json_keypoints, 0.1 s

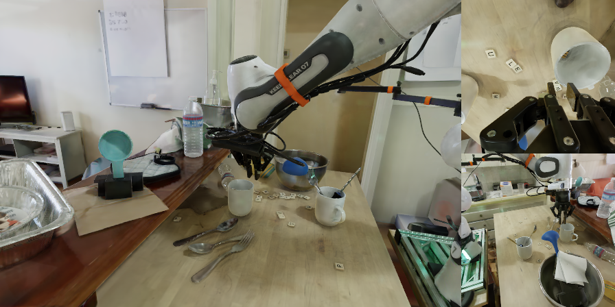R 541 -130 141, -7 -29 -95, 96 -28 1, 23. Camera 407 605 458, 26 -91 -32, -96 -28 3
{"arm": {"points": [549.5, -95.1, 256.0, 520.4, -123.7, 141.2, 561.5, -135.5, 141.7]}}

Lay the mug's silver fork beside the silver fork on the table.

{"arm": {"points": [488.6, -63.7, 272.2, 456.0, -119.2, 168.6, 498.9, -118.0, 163.5]}}
